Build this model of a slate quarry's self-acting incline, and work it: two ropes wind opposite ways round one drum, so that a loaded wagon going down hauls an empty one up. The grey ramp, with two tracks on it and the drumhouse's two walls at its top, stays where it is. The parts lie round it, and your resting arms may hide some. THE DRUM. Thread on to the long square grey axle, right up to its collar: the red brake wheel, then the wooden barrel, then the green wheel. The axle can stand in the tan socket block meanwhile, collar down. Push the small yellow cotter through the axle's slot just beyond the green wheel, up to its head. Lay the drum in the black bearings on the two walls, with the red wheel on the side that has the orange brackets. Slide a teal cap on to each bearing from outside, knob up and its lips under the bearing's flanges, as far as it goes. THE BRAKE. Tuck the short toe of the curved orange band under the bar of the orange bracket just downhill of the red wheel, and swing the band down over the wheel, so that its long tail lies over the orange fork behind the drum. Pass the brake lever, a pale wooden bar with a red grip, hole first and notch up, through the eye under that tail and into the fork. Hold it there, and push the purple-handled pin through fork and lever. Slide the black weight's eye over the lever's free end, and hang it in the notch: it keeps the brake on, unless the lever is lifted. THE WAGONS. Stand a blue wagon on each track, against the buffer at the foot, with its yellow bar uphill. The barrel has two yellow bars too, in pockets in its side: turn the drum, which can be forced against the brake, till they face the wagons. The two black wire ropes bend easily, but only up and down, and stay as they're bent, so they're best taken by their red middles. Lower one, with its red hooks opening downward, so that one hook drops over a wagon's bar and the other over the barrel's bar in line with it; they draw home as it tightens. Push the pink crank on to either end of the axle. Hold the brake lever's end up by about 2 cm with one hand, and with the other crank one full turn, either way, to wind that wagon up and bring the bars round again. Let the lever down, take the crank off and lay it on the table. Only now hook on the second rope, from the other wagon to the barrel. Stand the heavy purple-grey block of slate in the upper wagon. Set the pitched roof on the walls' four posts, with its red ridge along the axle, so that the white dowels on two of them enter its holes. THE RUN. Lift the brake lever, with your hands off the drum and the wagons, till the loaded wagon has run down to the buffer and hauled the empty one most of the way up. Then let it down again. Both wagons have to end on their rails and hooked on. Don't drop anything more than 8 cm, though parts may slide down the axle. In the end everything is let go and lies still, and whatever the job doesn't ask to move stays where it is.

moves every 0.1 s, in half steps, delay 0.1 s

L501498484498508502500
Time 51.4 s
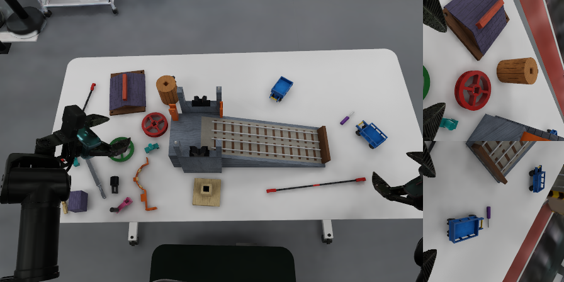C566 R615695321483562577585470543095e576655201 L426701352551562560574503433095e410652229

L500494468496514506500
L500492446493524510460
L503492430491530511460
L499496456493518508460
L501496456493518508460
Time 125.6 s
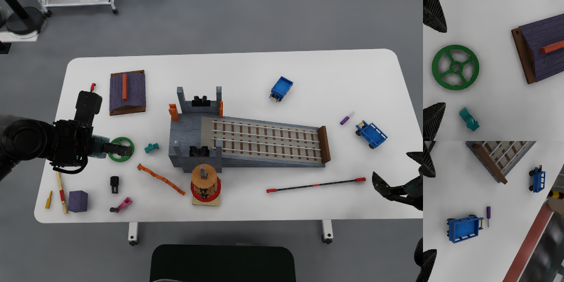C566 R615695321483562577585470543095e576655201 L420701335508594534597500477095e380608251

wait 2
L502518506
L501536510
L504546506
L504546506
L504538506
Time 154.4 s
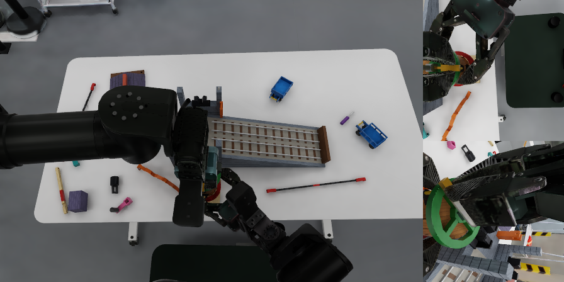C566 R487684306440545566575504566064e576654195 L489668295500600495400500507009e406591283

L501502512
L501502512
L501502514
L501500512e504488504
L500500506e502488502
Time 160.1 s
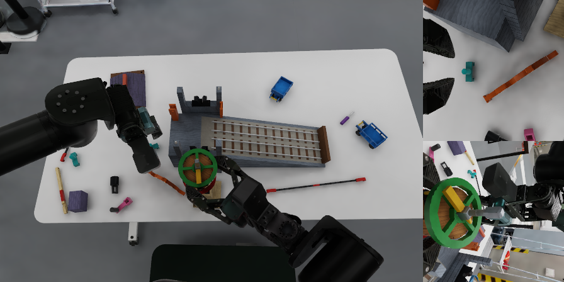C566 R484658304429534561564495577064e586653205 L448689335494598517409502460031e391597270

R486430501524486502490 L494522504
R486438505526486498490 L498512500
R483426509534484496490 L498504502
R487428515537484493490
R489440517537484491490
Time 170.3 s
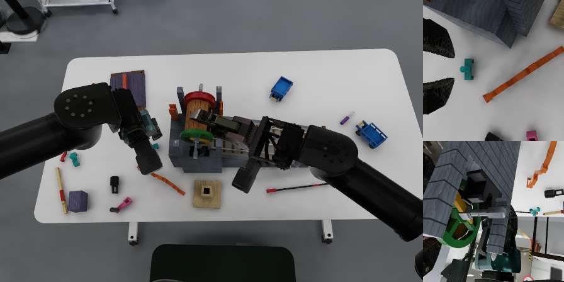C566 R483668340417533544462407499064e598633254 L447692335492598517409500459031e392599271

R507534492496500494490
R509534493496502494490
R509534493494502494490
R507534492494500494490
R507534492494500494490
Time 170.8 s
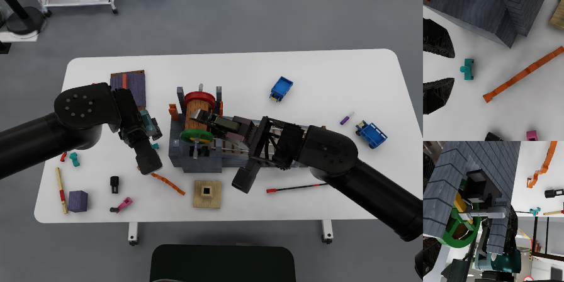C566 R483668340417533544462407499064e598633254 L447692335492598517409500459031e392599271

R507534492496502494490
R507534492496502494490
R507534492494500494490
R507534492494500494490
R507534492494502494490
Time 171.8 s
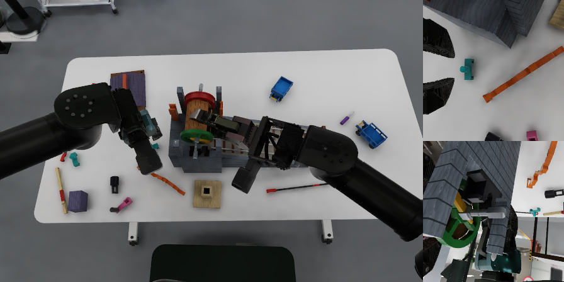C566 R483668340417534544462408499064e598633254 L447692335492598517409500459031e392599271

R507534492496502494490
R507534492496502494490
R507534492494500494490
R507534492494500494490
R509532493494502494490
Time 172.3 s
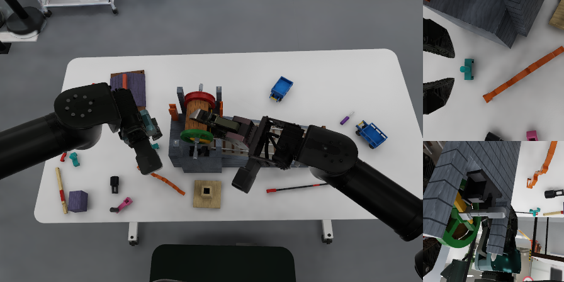C566 R483668340417534544462408499064e598633254 L447692335492598517409500459031e392599271

R507534492496502494490
R507534492496500496490
R507534492496500496490
R507534492494502494490
R507532492494502494490
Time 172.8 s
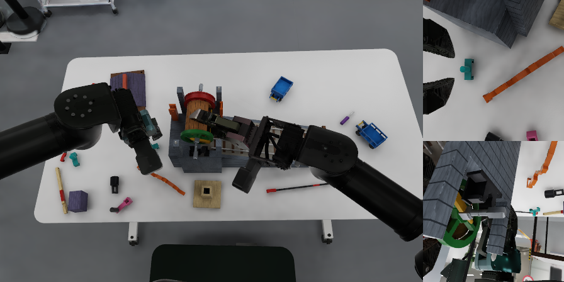C566 R483668340417533544462407498064e598633254 L447692335492598517409500459031e392599271

R507532492494502494490
R507534492494500494490
R507534492494500494490
R507532492496502494490
R507532492496502494490
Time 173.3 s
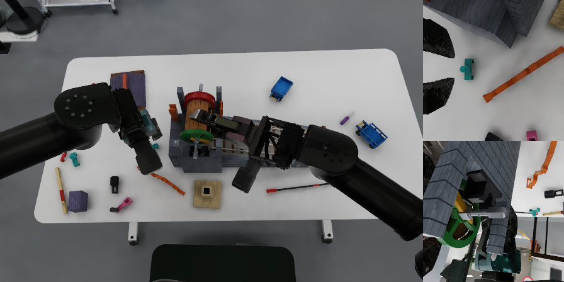C566 R483668340417534544462408499064e598633254 L447692335492598517409500459031e392599271

R507534492494500494490
R507534492494500494490
R507532492496500494490
R507532492496502494490
R507534492496502494490
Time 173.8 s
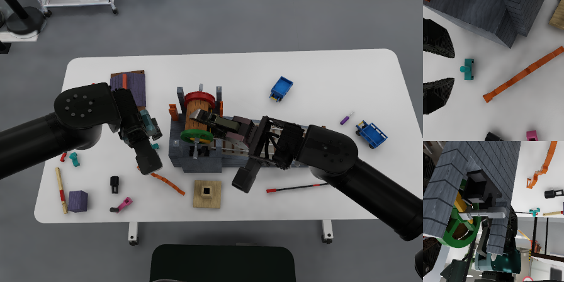C566 R483668340417534544462408499064e598633254 L447692335492598517409500459031e392599271

R507534492494500496490
R507532492494500496490
R507532492494502494490
R507534492496502494490
R507532492496500494490
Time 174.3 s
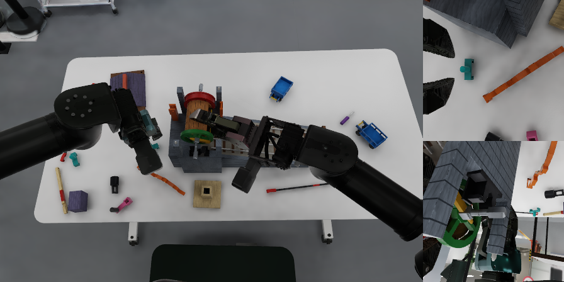C566 R483668341417534544462408499064e598633254 L447692335492598517409500459031e392599271

R507532492494500494490
R507532492494500494490
R507532492496502494490
R507532492496502494490
R507532492494500496490
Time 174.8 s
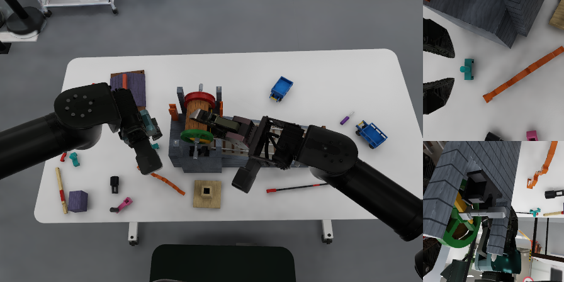C566 R483668341417534544462408499064e598633254 L447692335492598517409500459031e392599271

R507532492494500496490
R507532492494500494490
R507532492496502494490
R507532492496502494490
R507532492494500494490
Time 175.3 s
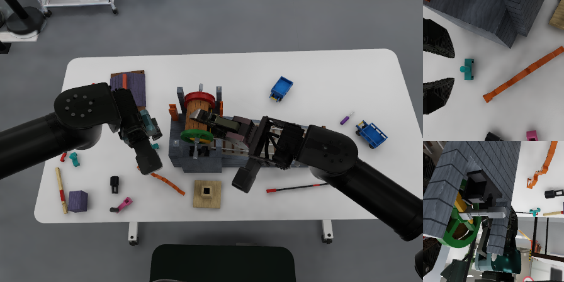C566 R483668341417534544462408499064e598633254 L447692335492598517409500459031e392599271

R507532492494500494490
R507532492496500494490
R507520492496502496490
R507510492496502496490
R507500492496500496490
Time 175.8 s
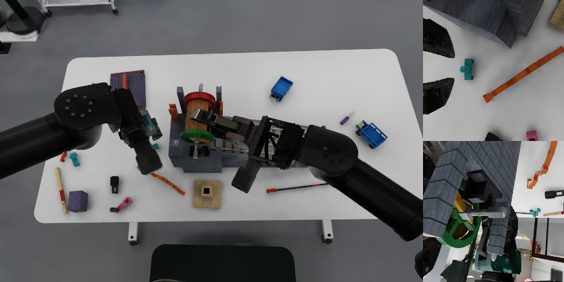C566 R483668340417535544461408499064e598633254 L447692335492598517409500459031e392599271

R506490494
R504488496496496498490
R500484496496494500490
R500486498496494500490
R500488496496494500490
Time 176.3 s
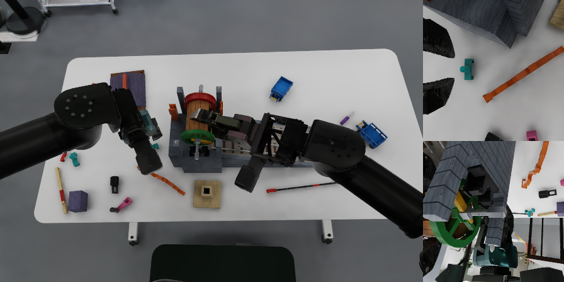C566 R483666338416537540460408501064e600631255 L447692335492598517409500459031e392599271

R502494500
R504500502
hold
hold
hold
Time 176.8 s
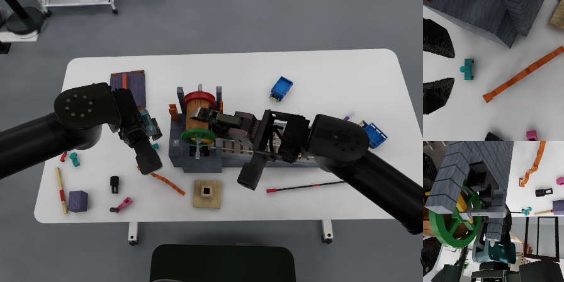C566 R484664338416538538460409502064e600630256 L447692335492598517409500459031e392599271

hold
R500506502500500504490
R498510504501500508490
R498522502
R496528496
R496522496
R496516496
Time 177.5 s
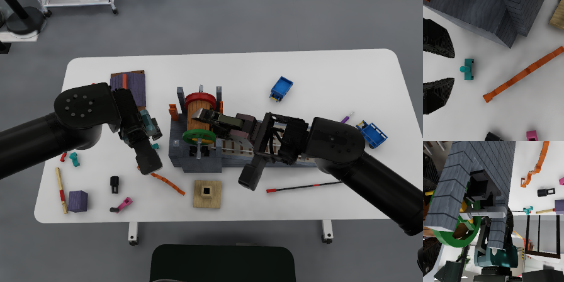C566 R484667339414535539463407501064e599631255 L447692335492598517409500459031e392599271

R498516496
R498512496
R496514496
R496514496
R496512496
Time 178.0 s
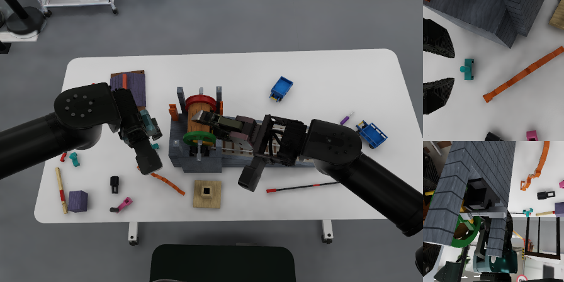C566 R484670339414534539463407501064e598632255 L447692335492598517409500459031e392599271

R496512496
R496514496
R498514496
R498508496
R498506498
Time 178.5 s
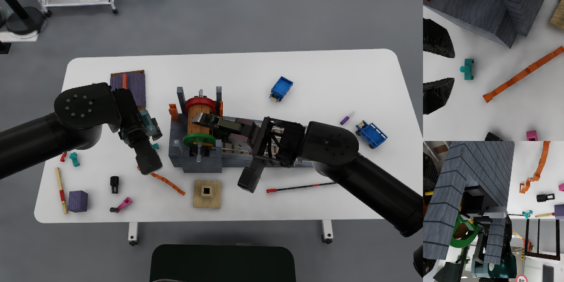C566 R483672339414534538463407501064e598632255 L447692335492598517409500459031e392599271

R498506498
R498504496
R498502496
hold
hold
hold
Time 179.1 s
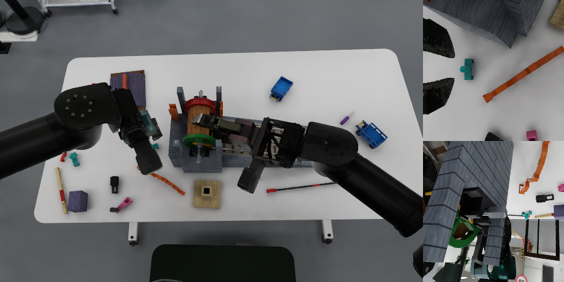C566 R483673339414535538463407501064e597632255 L447692335492598517409500459031e392599271

R500502502
R500502504 L500500498
R500500504500500500514
R500498502500500500512
R500498502500500500511
R500500502500500500505
hold
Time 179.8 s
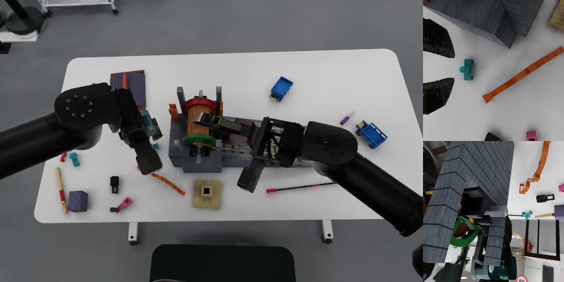C566 R483673339414534538463407501075e598632255 L447692335492598517409500459031e392599271

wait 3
R515496493
R529490486
R525492490
R519494489
R517492485
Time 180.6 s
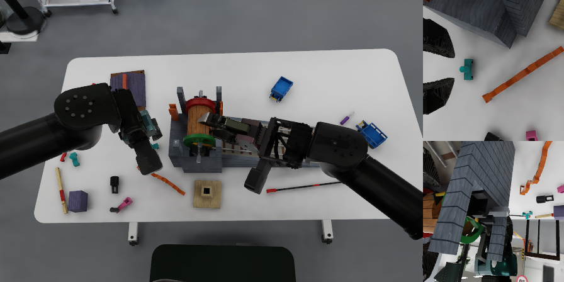C566 R487671338414535538463407501075e601631253 L447692335492598517409500459031e392599270

R521494487
R517494489
R513496491
R511496493
R511496493
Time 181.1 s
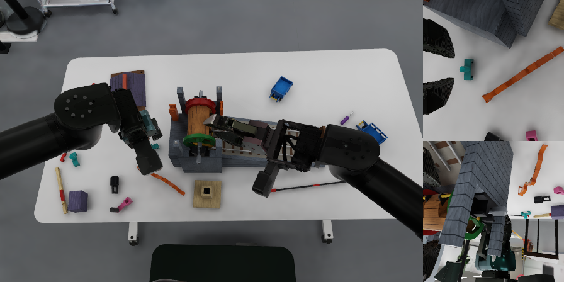C566 R491669336414535538463407501075e604629251 L447692335492598517409500459031e392599270

R513496493
R511498491
R506500494
hold
hold
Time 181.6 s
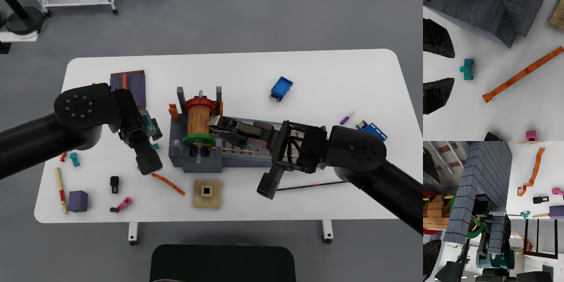C566 R493668334414535538463407501075e606628250 L447692335492598517409500459031e392599271

hold
L498518502
L496536504
L496548504
L498548504
L498540502
L498532500
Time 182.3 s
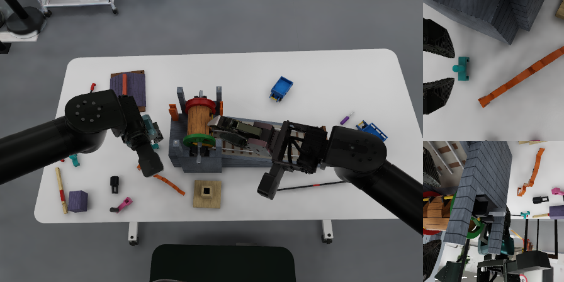C566 R494669334414535538463407501075e606628250 L446701337492598517409500459031e394602271

L500526502
L500524502
L500514500500500500469
L500506500500500500469
L502500500500500500478
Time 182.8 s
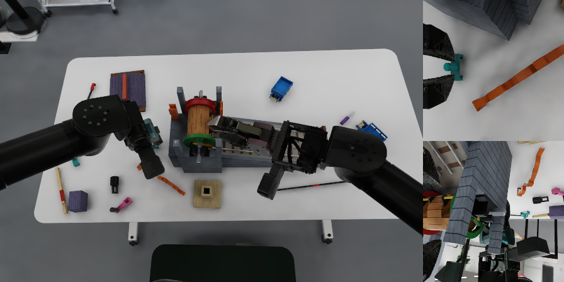C566 R494669334414535538463407501075e606628250 L445706337492598517409500459017e395604272

L502500500500500500489
L502500500500500500489
L504500500500502500489
L502486500
L502474500
L500458502
L502448504
